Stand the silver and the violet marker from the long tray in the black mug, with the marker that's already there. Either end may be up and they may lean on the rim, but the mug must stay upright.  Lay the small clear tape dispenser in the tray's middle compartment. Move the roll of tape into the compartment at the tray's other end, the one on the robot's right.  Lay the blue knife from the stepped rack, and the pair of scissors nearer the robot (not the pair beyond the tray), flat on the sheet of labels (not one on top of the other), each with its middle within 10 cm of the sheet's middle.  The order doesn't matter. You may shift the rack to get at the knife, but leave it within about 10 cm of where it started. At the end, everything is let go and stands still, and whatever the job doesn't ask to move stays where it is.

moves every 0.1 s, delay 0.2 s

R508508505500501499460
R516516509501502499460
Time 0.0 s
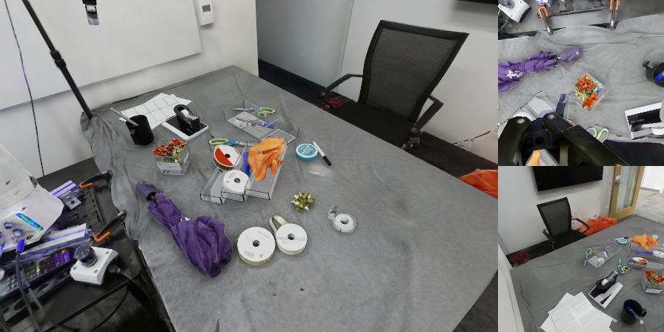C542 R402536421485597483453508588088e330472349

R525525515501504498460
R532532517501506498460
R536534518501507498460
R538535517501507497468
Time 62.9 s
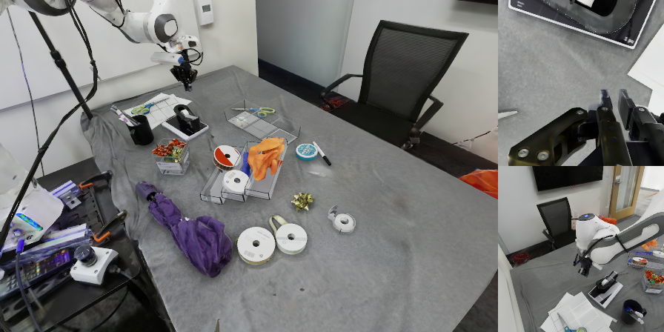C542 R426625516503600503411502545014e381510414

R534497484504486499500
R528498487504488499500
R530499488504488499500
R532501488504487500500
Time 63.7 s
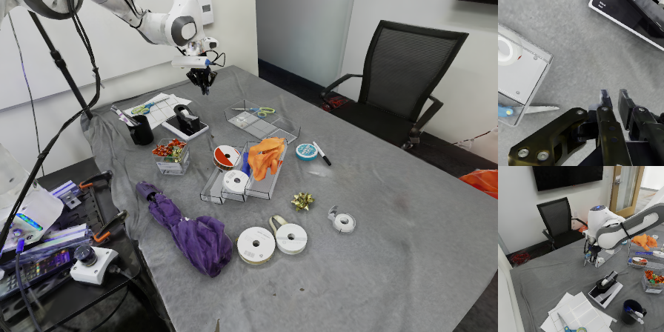C542 R447625504503600504404502528014e389510408

R541506494505488499500
R535505497504490500500
R537506496504490500500
R539506496504489500500
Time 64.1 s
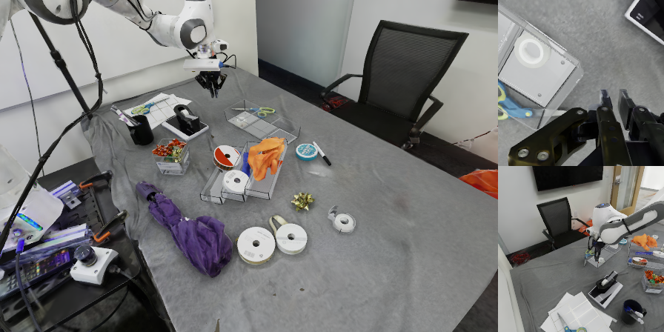C542 R458626498503600505402502520014e394512405

R543506493504488500500
R536505495503490500500
R537508493503490500500
R537511493503489500500
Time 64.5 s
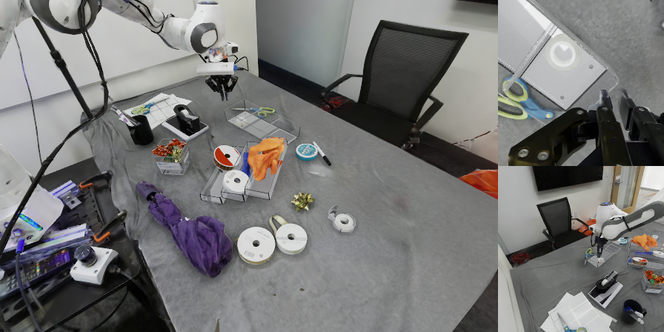C542 R469627494503600507401502512014e398516403

R535512494503490501500
R530522497503491501500
R523528500502493501500
R516528503502494501500
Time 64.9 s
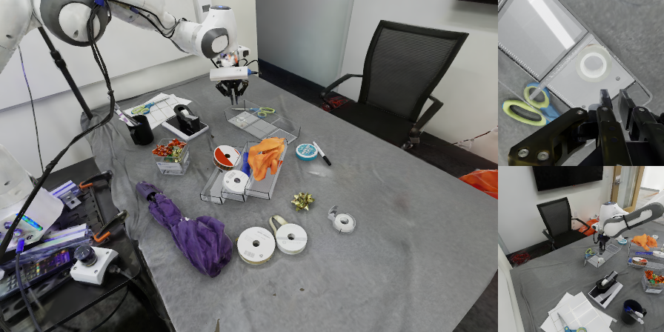C542 R479630490503600508400503505014e402521402

R510526506502495500500
R507522507503496500500
R506517508503497500500
R507513509503497499500
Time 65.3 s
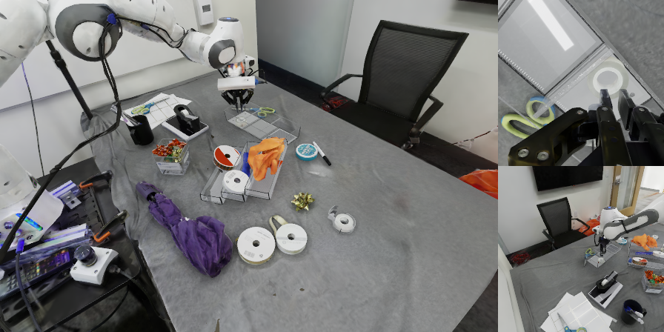C542 R482639488502600507400502502014e405528402

R507511509504497499500
R507507509504497499500
R506506508504497498500
R505507508504497498500
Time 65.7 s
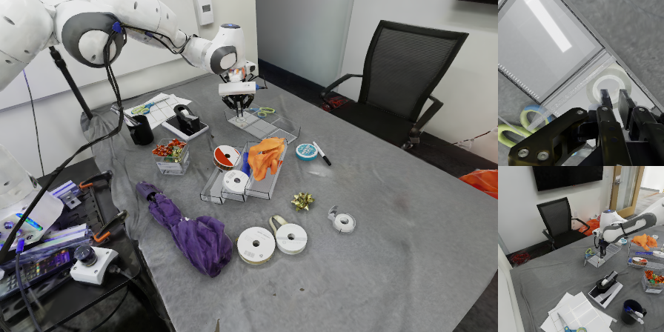C542 R482643488501600507400501502014e406532403

R504508507504497498500
R503509506504497498500
R504507506503497498500
R504504506503497498500
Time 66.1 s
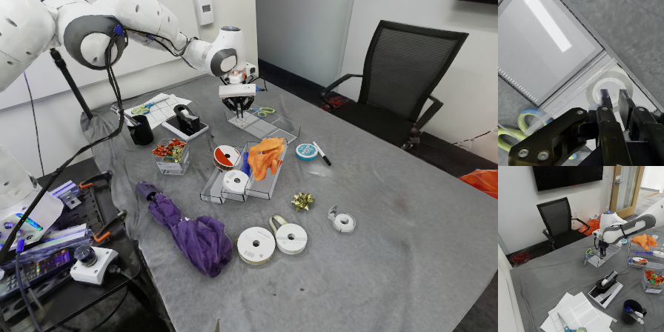C542 R482645488501600507400501502014e406533403

R504501506503497498500
R505500507504497498500
R505500507504497498500
R504500506504497498500
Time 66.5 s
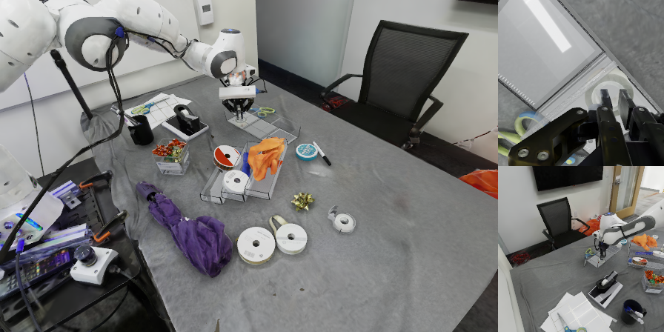C542 R482647488501600507400501502014e406533403

R503500505503498499500
R501501502
hold
hold
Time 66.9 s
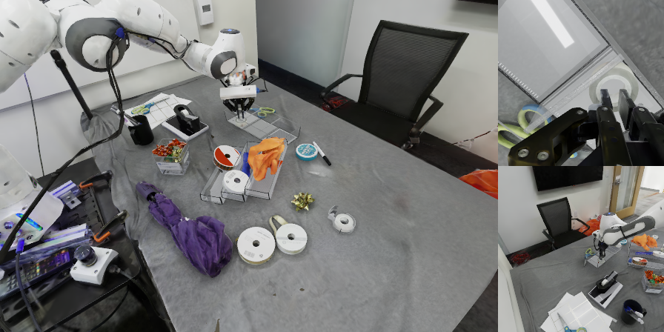C542 R483647489503600509400503500014e406534403

hold
hold
hold
hold
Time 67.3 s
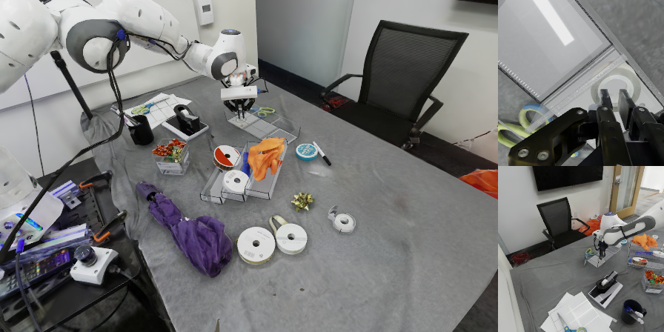C542 R483647489502599511400502500014e407534402

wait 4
R500501500
R500504499
R500506500
R500507500
R501508500
R502508500
R502509500
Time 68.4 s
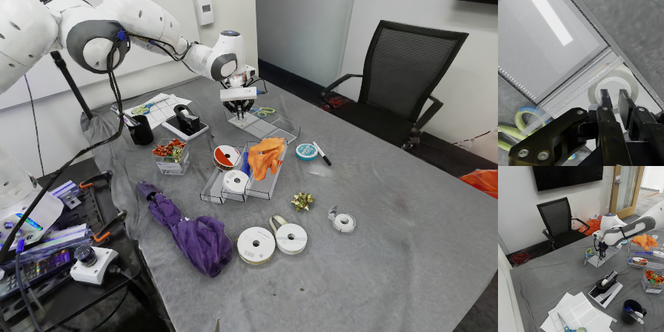C542 R482648489502599510400502500014e407534402

R502509500
R502509500
R502509500
R503509504
R504509508
R505509512
R506509515
R505509517
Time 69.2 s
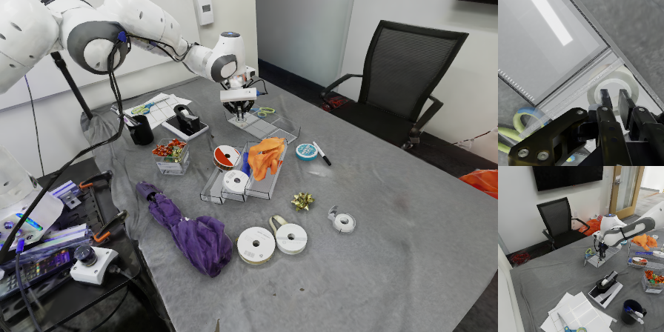C542 R482649490502599511400502500014e407535403

R504509518
R503509513
R502509512
R502509512
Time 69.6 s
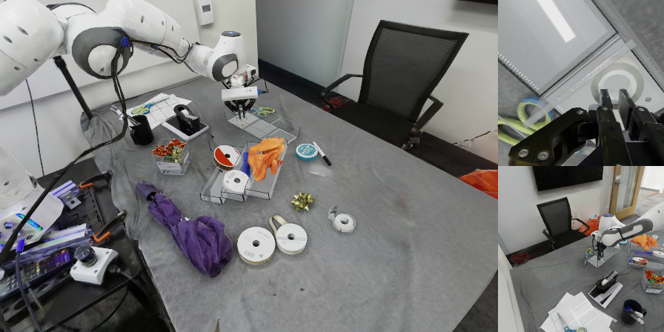C542 R484649493503599512400503499014e407538404

R502509511
R502509512
R501509513
R500509512
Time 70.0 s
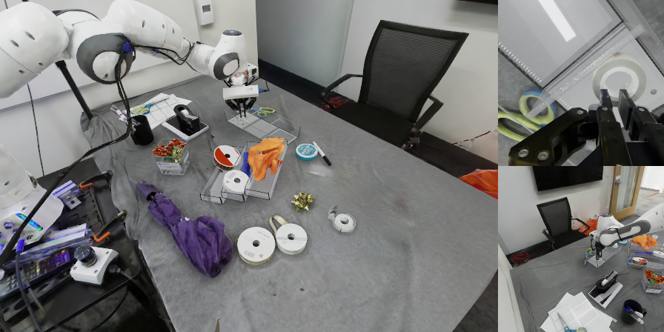C542 R485649496503599512400503500014e406542406

R499509510
R499509507
R498509505
R497509503
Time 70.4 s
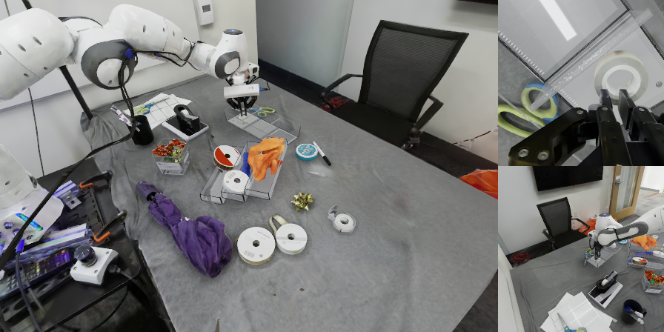C542 R486649498503599512400503500014e406546407

R497509503
R497509502
R497509502
R497509502
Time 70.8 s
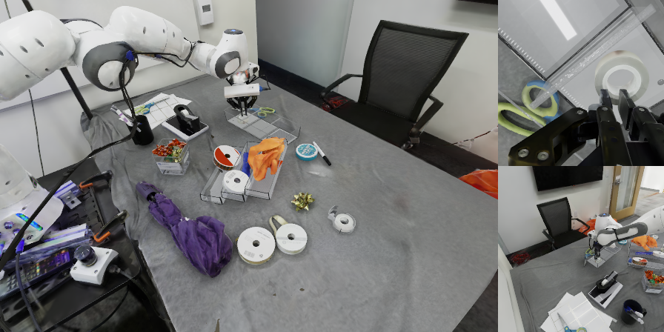C542 R486649498503599512400504500014e405547407

R497509502
R497504502
R497499502
R495496501
R494493500
R494493500
R494494500
R494494500498500502540
R494494500498500502540
R494494500498500502540
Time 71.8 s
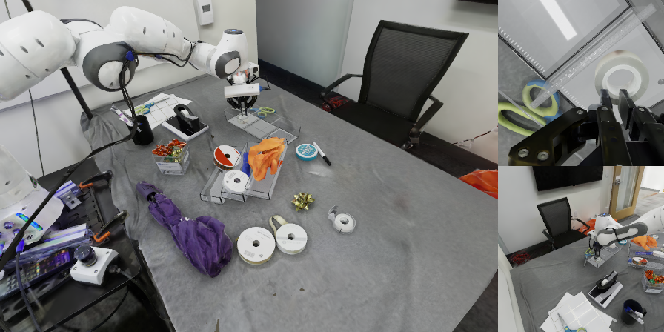C542 R486649498503599512400504500015e405547408

R494494500498500502540
R495494500498500502531
R497494499499500501522
R499494500499501501514
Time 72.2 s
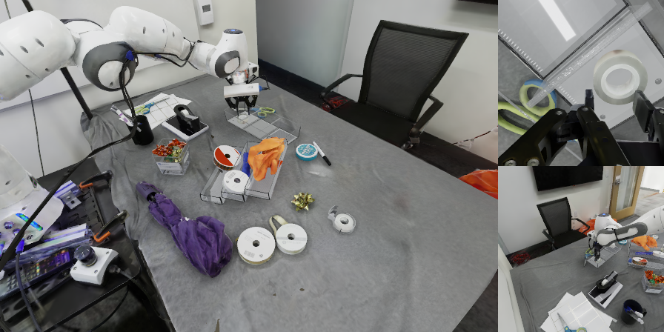C542 R485649499503599511400503499047e405547408

R500497499500501500505
hold
hold
R500502499
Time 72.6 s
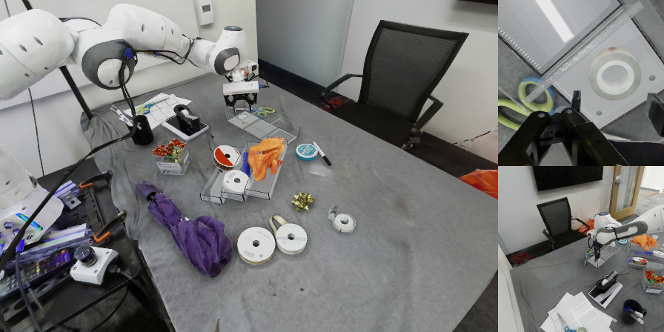C542 R484647499502599510400502499065e405546408

hold
hold
hold
hold
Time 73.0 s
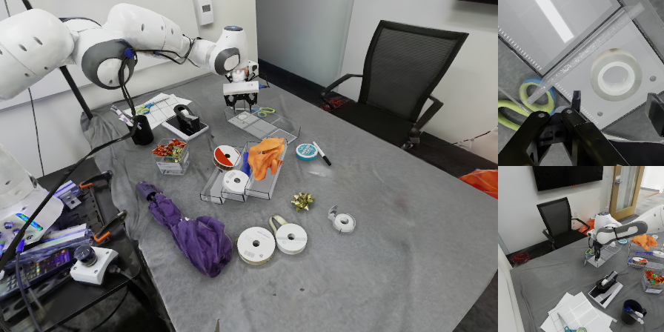C542 R484647498502599510400502500065e405546408

hold
hold
hold
hold
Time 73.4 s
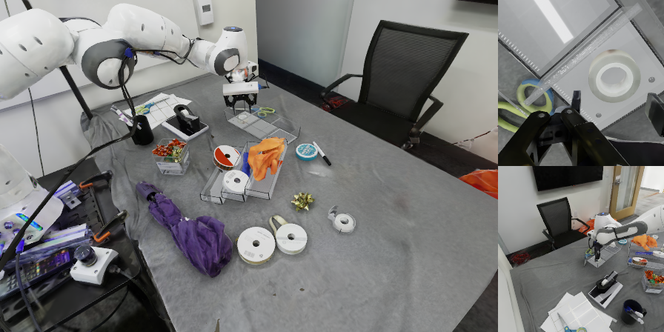C542 R484647498502600510400502500065e405546408

hold
hold
hold
hold
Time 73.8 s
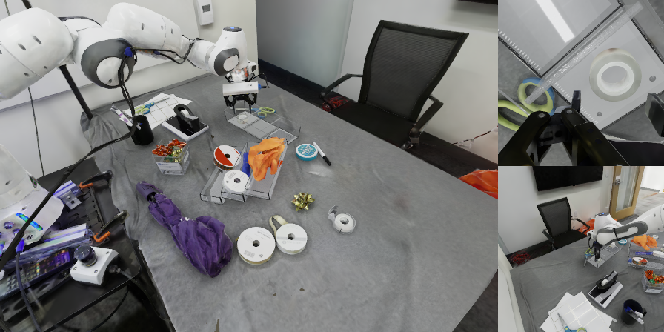C542 R484647499502599510400502500065e405545408

hold
R500501497498503500500
R500502494496506500500
R500503492495507499500
R498503491493508499500
